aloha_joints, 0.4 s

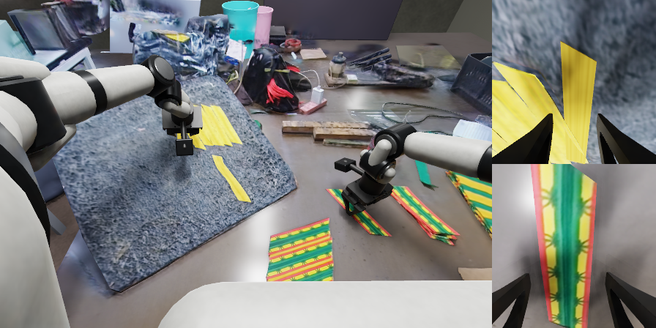R joints -44 46 -59 -86 63 66 1, 454 -257 23, 0 0 -100, 48 -88 0, 67. L joints -64 33 -62 -63 -70 -41 -46, 632 244 146, 39 22 -90, -22 97 14, 38. Torso joints 589. Base. Camera 62 59 594, 70 0 -71, 0 -100 0
[-1.115, 0.574, -1.080, -1.103, -1.217, -0.714, -0.809, 0.43, -0.773, 0.810, -1.024, -1.499, 1.097, 1.160, 0.025, 0.75, 0.589, 0.000, 0.000, 0.000]

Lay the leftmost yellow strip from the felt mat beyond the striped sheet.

[-1.091, 0.554, -1.080, -1.073, -1.257, -0.705, -0.782, 0.44, -0.759, 0.797, -1.024, -1.481, 1.079, 1.148, 0.019, 0.76, 0.589, 0.000, 0.000, 0.000]
